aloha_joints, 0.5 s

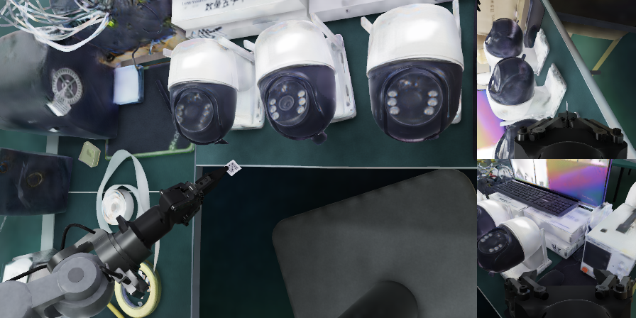R joints 83 -74 -87 116 3 -29 -78, 292 -448 190, 74 31 -60, 38 -92 -1, 89. L joints -14 -34 107 -111 32 13 -18, 355 50 79, 40 -76 -51, -23 45 -86, 0. Camera 209 -290 693, 22 44 -87, -27 -83 -49
[-0.252, -0.590, 1.865, -1.937, 0.559, 0.225, -0.306, 0.00, 1.443, -1.298, -1.513, 2.021, 0.061, -0.498, -1.366, 1.00]

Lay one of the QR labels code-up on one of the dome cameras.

[-0.151, -0.650, 1.801, -1.938, 0.564, 0.311, -0.308, 0.00, 1.443, -1.298, -1.513, 2.021, 0.061, -0.498, -1.366, 1.00]
